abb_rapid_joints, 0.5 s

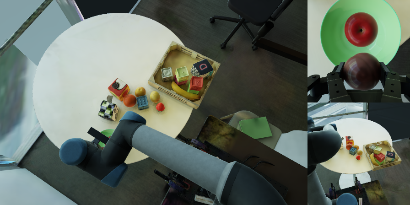R joints -178 -75 103 -118 -90 92, 552 155 143, 0 -1 -100, -100 0 0, 48. Camera 351 57 983, 14 -24 -96, -86 -51 1
MoveAbsJ [-177.7,-74.8,102.6,-117.7,-90.3,92.2], vmax, fine, tool0;
g_MoveTo 48.3;

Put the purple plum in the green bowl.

MoveAbsJ [-177.7,-72.4,105.3,-122.9,-90.3,92.2], vmax, fine, tool0;
g_MoveTo 9.0;
